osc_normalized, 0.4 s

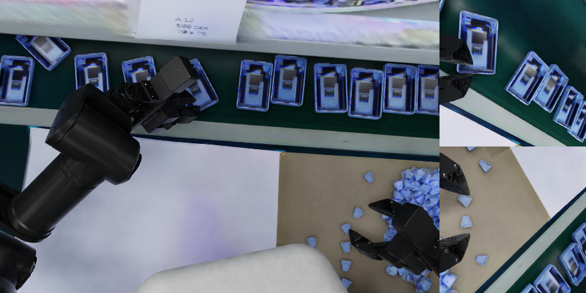R 215 -270 45, 31 41 -86, 80 -59 1, 60. L 430 92 50, 30 -46 -84, -83 -55 0, 13. Camera 185 18 953, 17 1 -98, 7 -100 0

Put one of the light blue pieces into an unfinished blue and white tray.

[-0.015, 0.003, -0.013, -0.011, 0.011, 0.004, -0.29, 0.019, -0.040, -0.002, 0.011, -0.001, -0.019, 0.74]
